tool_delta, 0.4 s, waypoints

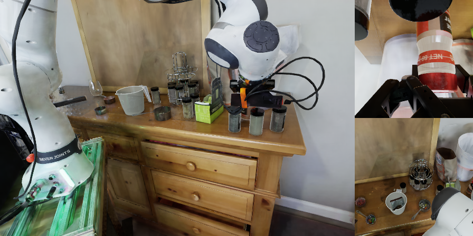R 248 250 660, 23 62 75, -95 -2 31, 52. Camera 373, -5 44 89, 99 11 0

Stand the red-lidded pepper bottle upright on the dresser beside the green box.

R504500505500501498460
